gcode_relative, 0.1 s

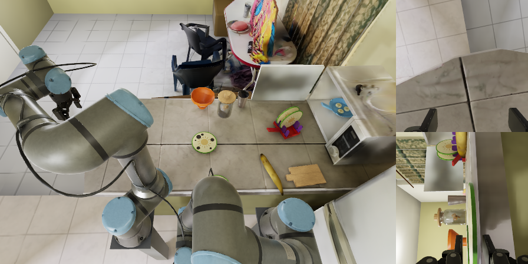R 117 -33 4, 91 -42 0, 0 0 -100, 26. L 430 581 242, 0 0 -100, 99 -17 0, 79. Camera -191 47 997, 57 -2 -82, -1 -100 1

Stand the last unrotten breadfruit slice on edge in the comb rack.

T1 G91 G1 X1.0 Y-0.5 Z-0.1 A0.0 B0.0 C0.0 S26.2
T2 G91 G1 X0.0 Y0.0 Z0.0 A0.0 B0.0 C0.0 S79.7
